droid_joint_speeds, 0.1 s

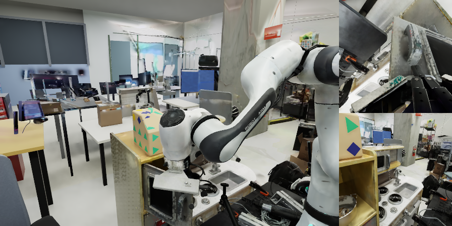R joints 33 10 33 -120 -29 114 127, 294 435 394, 24 -30 -92, 72 70 -3, 1. Camera -202 808 853, 81 -52 -26, -54 -84 0

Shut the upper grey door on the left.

[-0.10, -0.31, -0.12, -0.40, -0.07, 0.36, -0.46, 0.98]
